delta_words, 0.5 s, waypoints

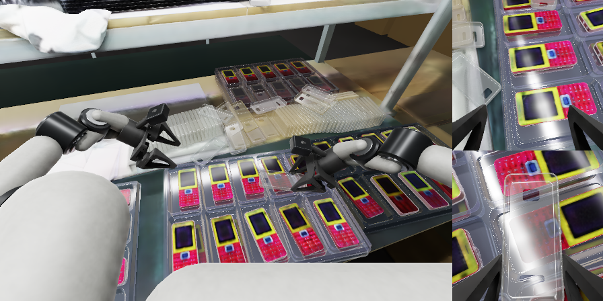R 181 479 357, -61 79 8, 13 0 99, 54. L -135 418 395, 77 64 2, 2 1 -100, 75. Base. Camera 535, 0 72 70, 100 0 0

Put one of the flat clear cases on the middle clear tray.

R left 1 down 2 near 2 tipaway 0 open 20 L up 1 tipaway 0 B500500500
